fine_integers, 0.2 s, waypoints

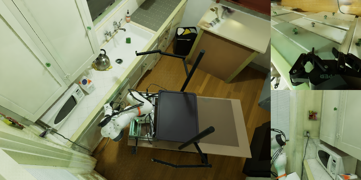R 350 -143 -134, 14 -69 -71, 36 71 -61, 70. Camera -25 549 1644, 5 -46 -89, -99 -11 0
35031,-14312,-13389,4172,26551,-10300,7003

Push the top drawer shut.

36630,-15071,-13299,3927,26465,-10383,7045
